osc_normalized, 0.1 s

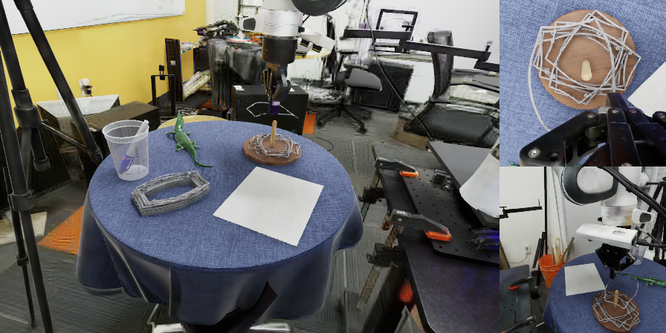R 483 -128 132, -1 -3 -100, -45 89 -2, 2. Camera 413 556 378, 15 -84 -52, -98 -21 6

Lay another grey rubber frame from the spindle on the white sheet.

[0.000, 0.000, 0.000, -0.003, -0.002, -0.001, 1.00]
